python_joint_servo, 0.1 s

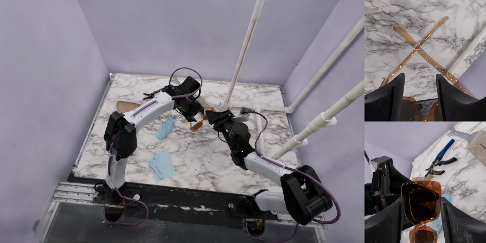R joints 31 75 29 43 10 56, 352 -90 215, 93 36 -4, 17 -54 -83, 46. L joints -37 114 105 -49 4 -79, 368 -34 171, 37 -36 -86, 54 -67 51, 41. Camera -158 10 923, 54 3 -84, 9 -100 2
right.servo_j([0.540, 1.311, 0.512, 0.759, 0.172, 0.974])
right.gripper.move(0.046)
left.servo_j([-0.654, 1.998, 1.830, -0.863, 0.068, -1.372])
left.gripper.move(0.041)

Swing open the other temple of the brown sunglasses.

right.servo_j([0.535, 1.312, 0.511, 0.761, 0.164, 0.977])
right.gripper.move(0.000)
left.servo_j([-0.589, 2.021, 1.882, -0.873, 0.094, -1.321])
left.gripper.move(0.051)
